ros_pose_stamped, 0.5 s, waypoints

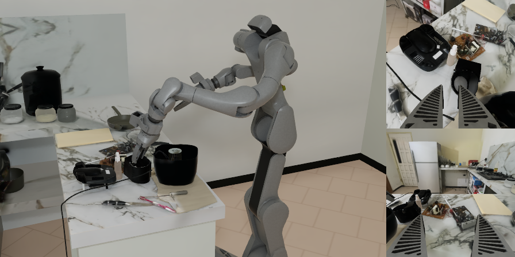R 352 -257 249, 92 0 -38, 0 -100 1, 118. L 614 93 143, 21 -46 -86, -80 -59 12, 35. Camera 960 1750 887, -32 -88 -34, -94 34 0
right_pose: {position: {x: 0.3520, y: -0.2571, z: 0.2488}, orientation: {x: 0.831, y: 0.004, z: 0.557, w: 0.001}}
right_gripper: {position: 0.1184}
left_pose: {position: {x: 0.6137, y: 0.0934, z: 0.1425}, orientation: {x: 0.869, y: -0.420, z: 0.200, w: 0.167}}
left_gripper: {position: 0.0347}

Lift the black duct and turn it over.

left_pose: {position: {x: 0.6176, y: 0.0818, z: 0.1396}, orientation: {x: 0.872, y: -0.440, z: 0.157, w: 0.148}}
left_gripper: {position: 0.0362}
